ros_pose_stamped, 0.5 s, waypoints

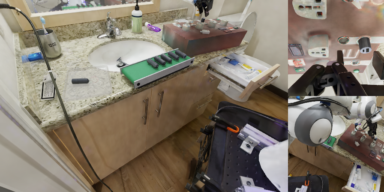R 643 411 150, 48 -32 -82, 61 79 4, 45. Camera -309 314 354, 65 30 -70, 45 -89 4
pose: {position: {x: 0.6433, y: 0.4111, z: 0.1500}, orientation: {x: 0.313, y: 0.900, z: -0.079, w: 0.293}}
gripper: {position: 0.0446}

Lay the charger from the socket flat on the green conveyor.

pose: {position: {x: 0.6695, y: 0.4175, z: 0.1216}, orientation: {x: 0.264, y: 0.883, z: -0.113, w: 0.372}}
gripper: {position: 0.0442}
